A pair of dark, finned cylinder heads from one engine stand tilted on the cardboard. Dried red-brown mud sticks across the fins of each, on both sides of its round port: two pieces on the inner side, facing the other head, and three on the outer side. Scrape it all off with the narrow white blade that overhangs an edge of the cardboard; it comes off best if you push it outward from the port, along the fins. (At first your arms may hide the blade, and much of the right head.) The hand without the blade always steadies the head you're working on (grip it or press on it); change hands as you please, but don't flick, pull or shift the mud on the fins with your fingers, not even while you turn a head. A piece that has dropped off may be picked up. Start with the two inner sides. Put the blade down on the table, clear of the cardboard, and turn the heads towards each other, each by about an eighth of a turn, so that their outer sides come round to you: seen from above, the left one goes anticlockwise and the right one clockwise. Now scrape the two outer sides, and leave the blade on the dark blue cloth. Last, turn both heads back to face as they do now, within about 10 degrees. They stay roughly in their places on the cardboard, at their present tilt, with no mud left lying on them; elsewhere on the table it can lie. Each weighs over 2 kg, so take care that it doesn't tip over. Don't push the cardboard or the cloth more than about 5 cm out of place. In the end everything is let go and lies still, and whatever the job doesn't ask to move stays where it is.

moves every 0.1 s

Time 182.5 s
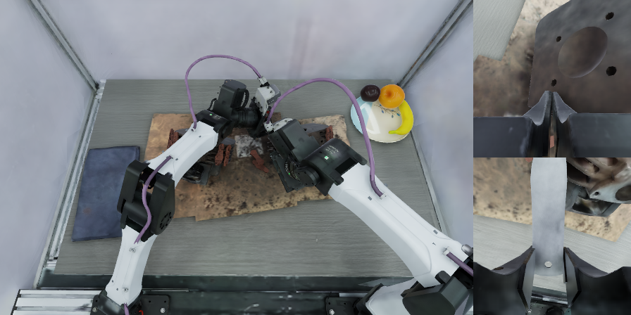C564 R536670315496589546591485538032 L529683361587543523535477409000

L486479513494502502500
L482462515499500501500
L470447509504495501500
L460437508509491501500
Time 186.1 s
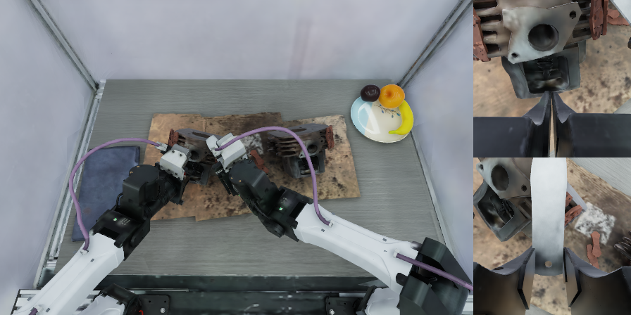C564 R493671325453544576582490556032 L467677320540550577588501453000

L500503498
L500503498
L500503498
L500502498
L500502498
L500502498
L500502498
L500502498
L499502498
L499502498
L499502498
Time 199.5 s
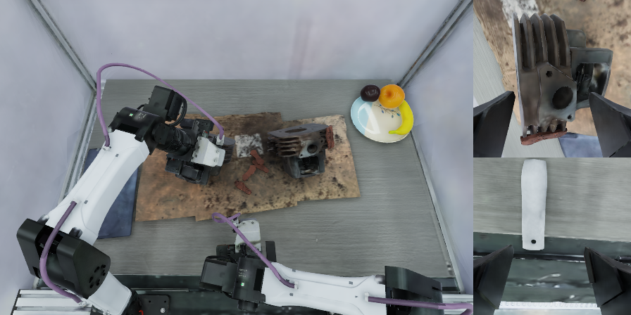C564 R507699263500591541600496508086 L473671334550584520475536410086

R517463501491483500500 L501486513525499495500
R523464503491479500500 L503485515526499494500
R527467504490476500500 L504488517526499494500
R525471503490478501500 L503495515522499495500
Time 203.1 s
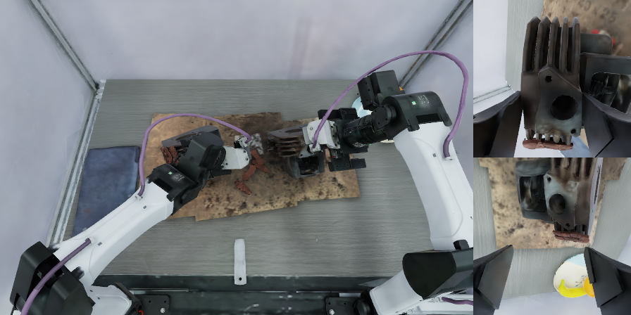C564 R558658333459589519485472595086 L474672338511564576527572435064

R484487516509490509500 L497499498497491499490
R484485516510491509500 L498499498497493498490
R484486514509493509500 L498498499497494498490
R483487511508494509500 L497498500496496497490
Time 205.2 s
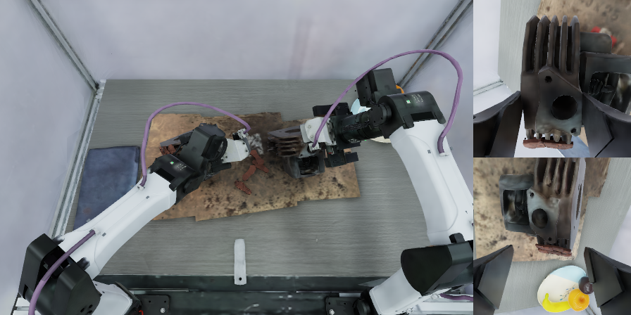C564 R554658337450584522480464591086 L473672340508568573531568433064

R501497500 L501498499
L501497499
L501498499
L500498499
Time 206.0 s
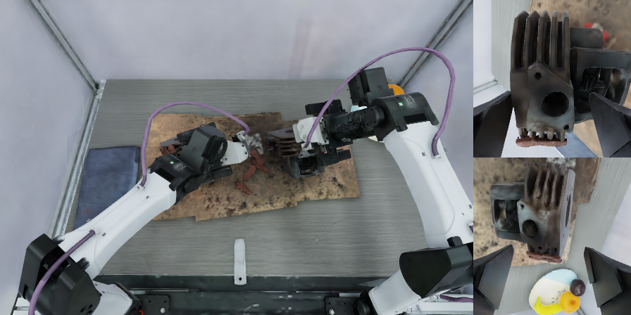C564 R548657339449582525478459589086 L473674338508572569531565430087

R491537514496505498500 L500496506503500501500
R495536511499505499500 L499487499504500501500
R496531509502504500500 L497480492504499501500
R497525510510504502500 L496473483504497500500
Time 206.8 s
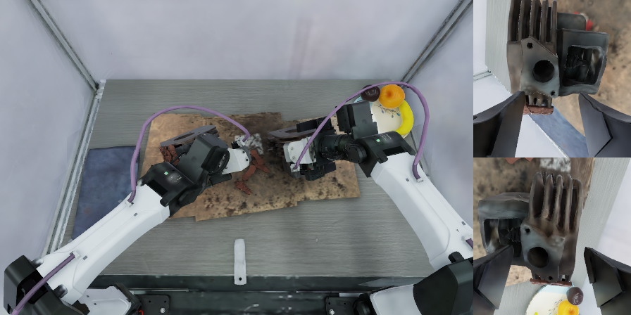C564 R545669339447576537481446582086 L473668328507573568536562430062

R498503518521503505492 L509500466500480489500
R499502516514503504494 L504501479502482491500
R500504512508503502460 L505505480502481491500
R501504507503503501460 L506510479502480491500
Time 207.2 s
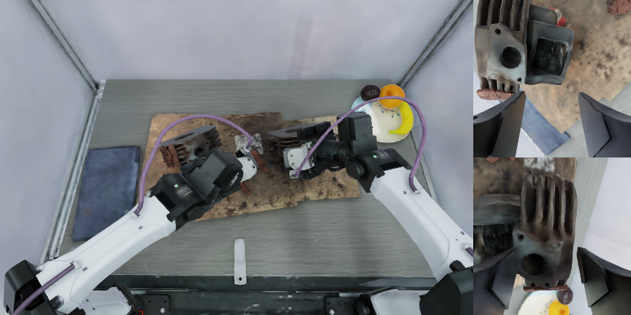C564 R544670342445568548483434573069 L478670317506576565550554432061

R502506504500503500460 L505511481502482493500
R501503505503503501460 L507517476502481493500
R501501504504503501460 L506523473501480494500
R501501504505503501460 L502524476501481496500
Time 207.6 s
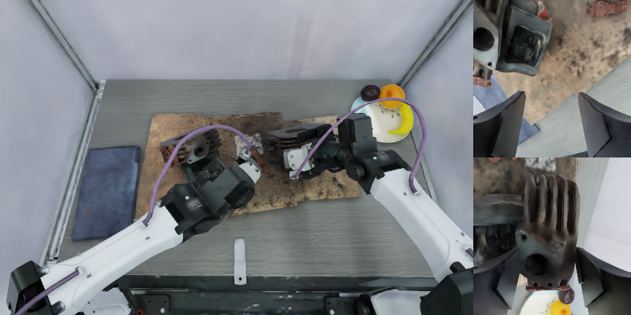C564 R545671341445568548483434573063 L483673308503577563568545442061

R502500504506503501490 L504526474502480496500
R503500504506503501490 L505526473503478496500
R503499504506503501490 L503524477504480497500
R504499504507506501490 L504523474505479496500
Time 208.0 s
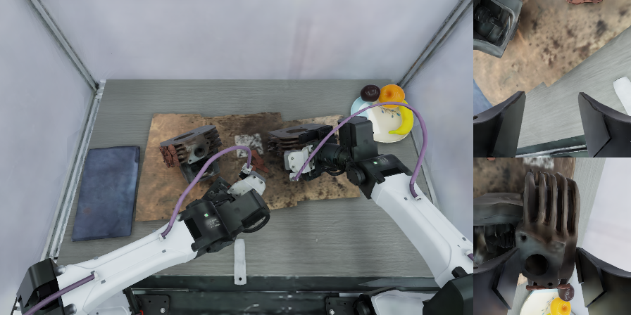C564 R545671341445567551485432572063 L487678299499579561578539451061

R505500503507510501490 L503522473507478495500
R505499504507511501490 L501519478508480496500
R504500503505514501490 L502520475509480495500
R504500503504516502490 L502520474511480494500
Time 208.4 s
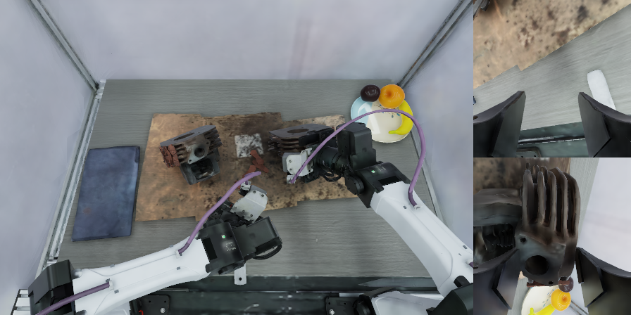C564 R546671341450565557488429570063 L492683288496579561588532464061

R504501503503516503490 L500517479511482496500
R504501502502520504490 L501518477513482494500
R504502502501522504490 L502518476515481493500
R504502503501521504490 L499515481515484494500
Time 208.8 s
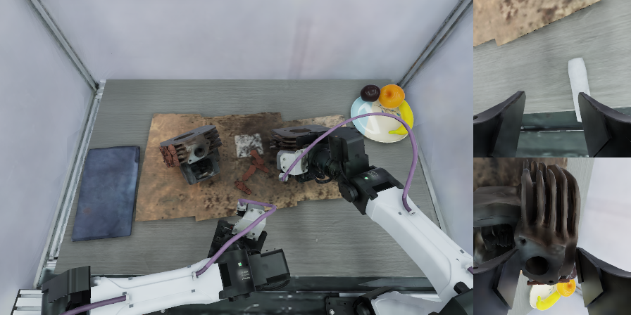C564 R547671340460564565497428569063 L496688276493577564596523483061

R504502503501522504490 L501515479516485493500
R503503504501524504490 L502515479518486490500
R503503504501523505490 L501512485517488492500
R502503506501524504490 L503517484517490492500
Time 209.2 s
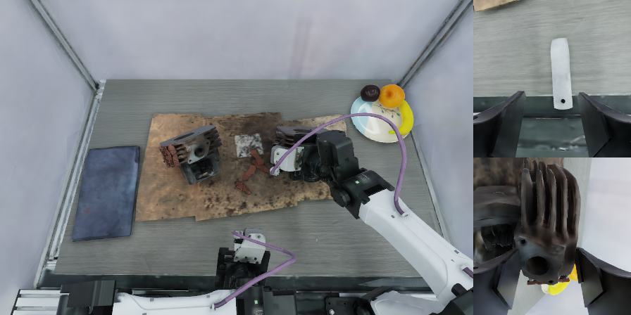C564 R547671340471564571508427568063 L500692266494572569599513495061

R500503507501525504490 L504519486516492491500
R499502508501522504490 L502517492515494493500
R498501508500522504490 L501519495513496495500
R497501507500521504490 L501519499512498496500
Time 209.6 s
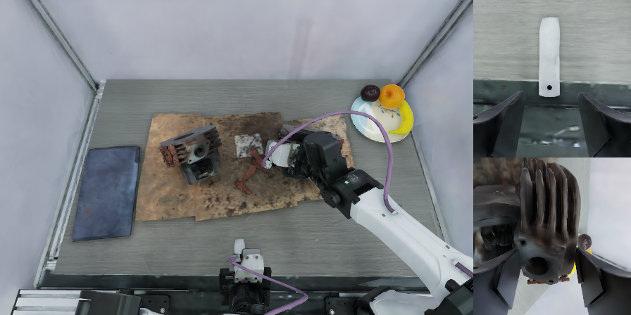C564 R548671340483564575519427566063 L503697258495569572600504503061

R497501507501521504490 L500518503511499497500
R498502506501522504490 L499519506510501499500
R497502505501522504490 L498517508509502500500
R497502505501519504490 L498512510508503501500
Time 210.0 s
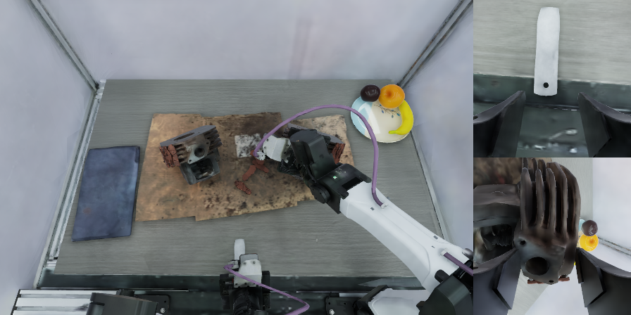C564 R548671340495565576528428563063 L503703257495568573600500507061

R495503505502518504490 L497508511508503502500
R493504504502517505490 L497504511508504503500
R493505507501516506490 L496503510508504503500
R492505509500514507490 L495503510508504504500
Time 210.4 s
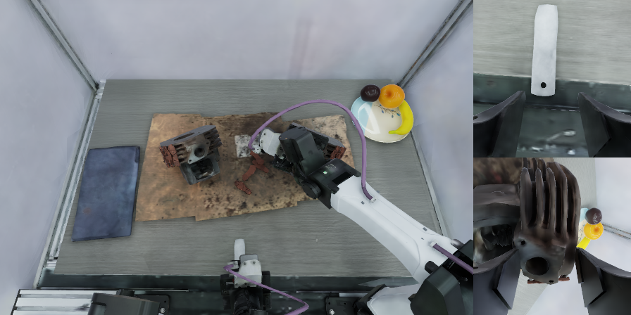C564 R547671340504565575535428560063 L504703257496568573600499507061

R494505512499510508490 L494503510508504504500
R496505513498509510490 L495502510508503504500
R497505513499508511490 L497500508506503503500
R498505511500508511490 L500498506505503502500
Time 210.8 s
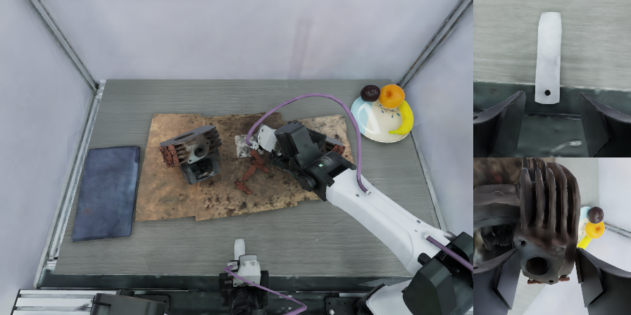C564 R547671341506568573534429562063 L503705259495564576600501506061

R496505509501507511490 L500497503503502501500
R496505509501507511490 L500498501
R497504508501508510490
R497505508501508510490
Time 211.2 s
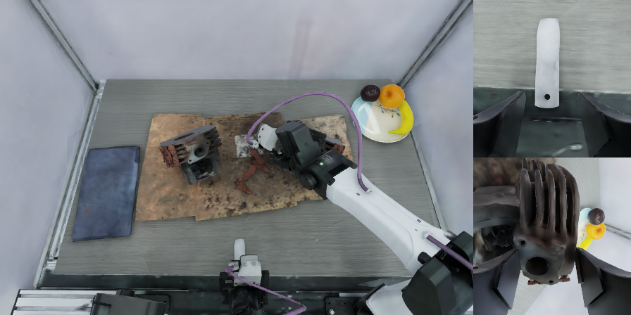C564 R547671342505568573535431563063 L503704260496562578600502504061

R497505507502508510490
R498505506502507509490
R499505504502507507490
R499505503501506506490
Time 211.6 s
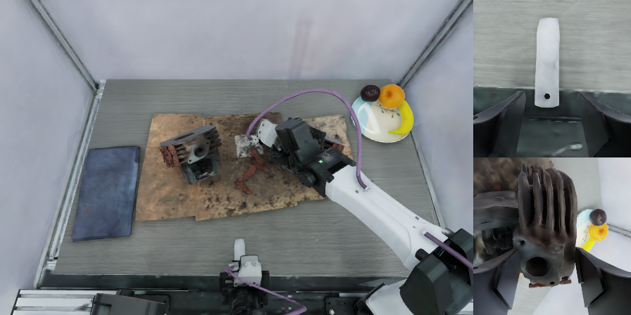C564 R546671344504567574541431560063 L503704260496562579600502504061

R500505501500504505490
R501505499499503503490
R501505497
R502505496
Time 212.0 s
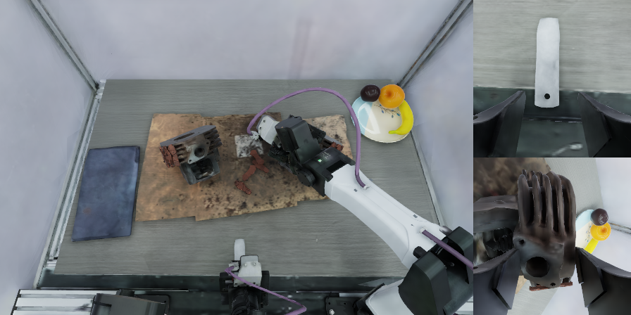C564 R545671345504565576545431557063 L503704260496562579600502504061

R502505495497500499490
R502505495497500499490
R502505495497500499490
R502505495497500499490
R502505495497500499490
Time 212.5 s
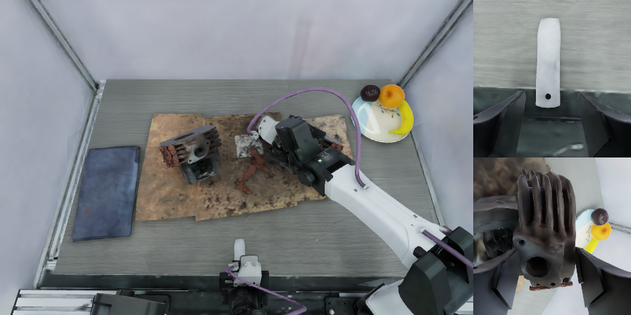C564 R545671345504565576545431557063 L502704260496562579600502504061

R502505495
R502505495
R502505495 L500503499
R502505495 L500506498499501499500
R502505496 L500509497
R502505495 L500510497
R502505495 L498511497
R502505495 L497513498
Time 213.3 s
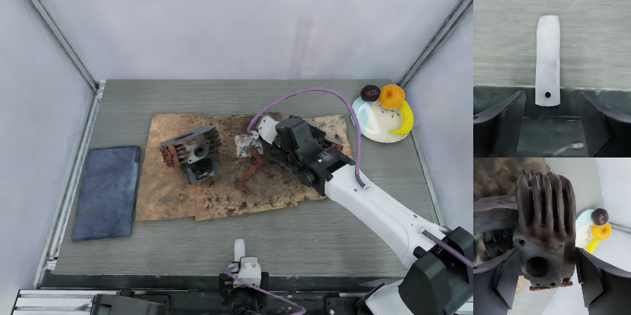C564 R545671345504565576545431557063 L503705259497562579600502503061

R502505495 L496515498499501499500
R502505495 L497516498
R502505496 L499516498
R502505495 L500514498
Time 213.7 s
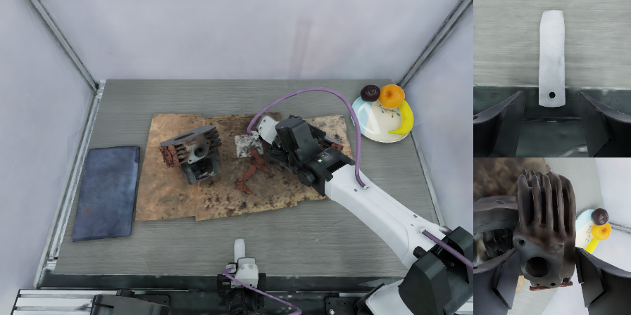C564 R545671345504565576545431557063 L501708259497562579600502502061

R502505495 L501515498
R502505496 L500515499
R502505495 L500513499
R502505495 L499513500
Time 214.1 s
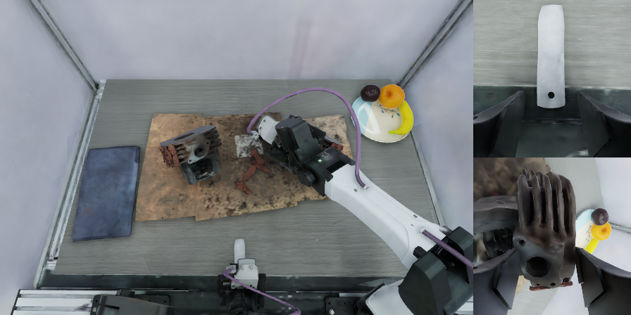C564 R545671345504565576546431557063 L501710259497562579600502502061

R502505495 L499513500
R502505495 L499515500
R502505495 L499516500499500501500
R502505495 L499513500
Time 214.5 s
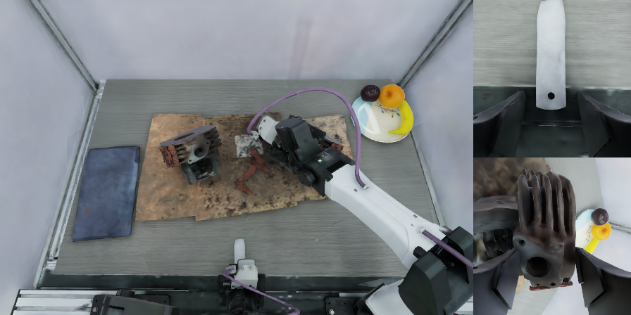C564 R545671345504565576546431557063 L501712259498562579600502502061

R502505495 L499510500
R502505495 L499508500
R502505495 L499508500
R502505495 L500500500500500500500
R502505495
R502505495
R502505496
R501501500500500500524 L499500503500500500460
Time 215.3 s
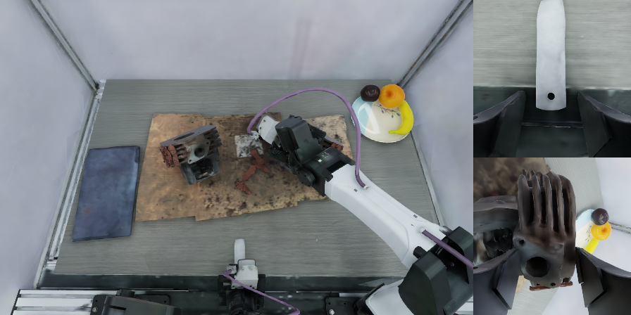C564 R545671345504565576546431557063 L501713259497562579600502502061

R500498504502500501524 L499499505500500500460
R501499503501500500523 L499499505500500500460
R503495503502497493500 L499499504500500500469
R504485494502495489500 L497499504500500500469
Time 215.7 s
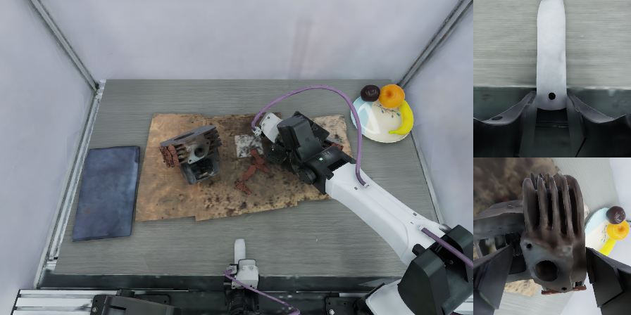C564 R545674344501568574556439556086 L501713259498562579600503501032

R505479485502495487500 L496499504500500501469
R505470477501495489500 L495488503
R507461470501495490500 L494478502500500502490
R506450473501496497460 L498468499495499501490
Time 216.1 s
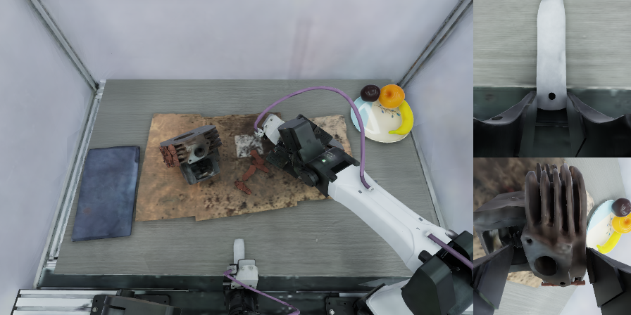C564 R546672339503571571558441556082 L500712259496562579600505501032

R505440481502496504460 L504460496490499499490
R504436498501498513460 L517458493483498492490
R501432512501501523460 L525460492477498488490
R503425527502505531460 L535467494471499483490
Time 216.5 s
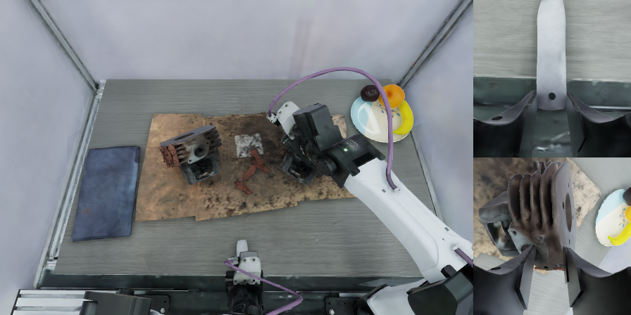C564 R548660338494574567573458553029 L504703257498573568600499504032

R510440528498506530465 L546472495467501479490
R518466527491506526476 L553471501465504476490
R520484526487506524486 L560467505465506472490
R520494523485505522500 L563458512468510468490
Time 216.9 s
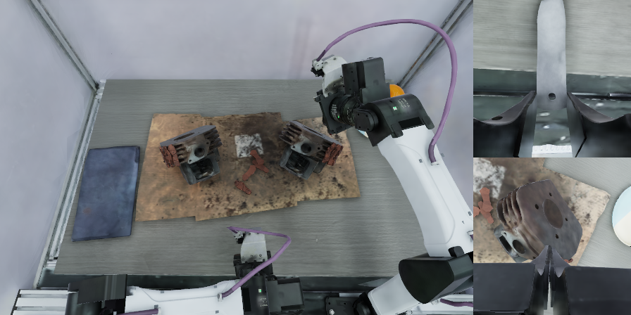C564 R555650348479575563592494538000 L513699260507591541599488510032

R520496521486505522500 L564450518471513464490
R521501519487505522500 L564444526476517461490
R522507518486504521500 L563439533480519459490
R523515516486504521500 L560435542486521457490
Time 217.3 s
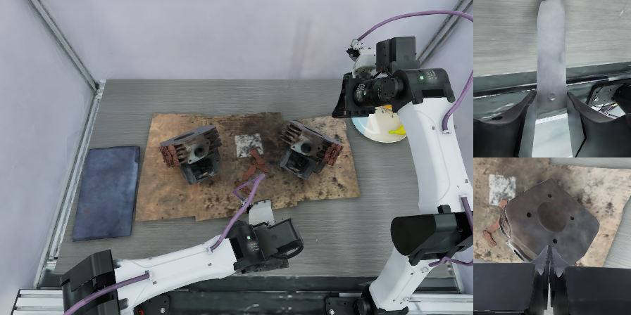C564 R563654355466578552594529517000 L525690270533593515593465511032

R522521517485504520500 L557434548491523457490
R522527515486503519500 L550436553497524457490
R522529517488503518500 L543436555502524457490
R520535516492501514500 L535432557507525456490
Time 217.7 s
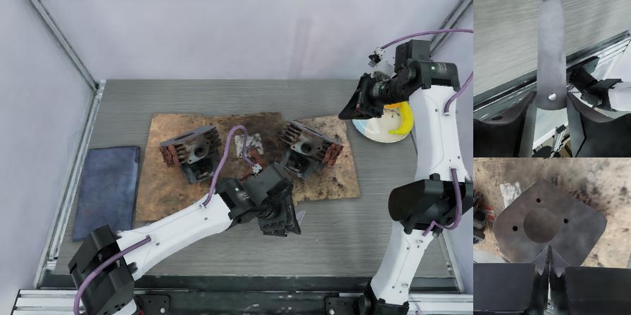C564 R572666360453578541583555490000 L535679287561579500579439505032

R518538516496499511500 L530427559512525456490
R512534513503496505500 L524425562517525456490
R507532512508493500500 L518426563521525457490
R501526508513490495500 L511436560522522461490
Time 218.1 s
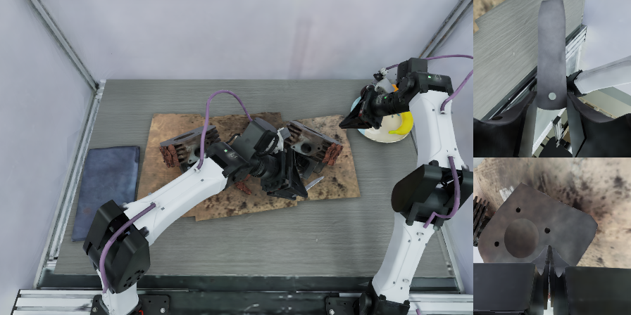C564 R576680361445576533572564472000 L539667307582557495556418490032

R499515506518488492500 L507444557523520466490
R498504505520487491500 L504456547520516473490
R497492504522487490500 L504464538517512478490
R496484506524486490500 L504472524513510484490
